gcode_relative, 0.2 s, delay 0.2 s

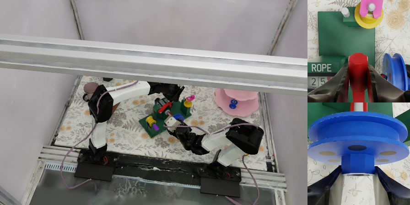R 207 -85 79, 84 42 -34, 54 -62 57, 32. L 301 -58 192, 47 -53 -71, -75 -66 0, 18. Camera -585 -59 1262, 62 8 -78, 13 -99 0

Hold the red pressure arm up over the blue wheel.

T1 G91 G1 X-0.2 Y-0.3 Z-0.6 A0.0 B0.0 C0.0 S0.4
T2 G91 G1 X0.0 Y0.0 Z0.0 A0.0 B0.0 C0.0 S0.0
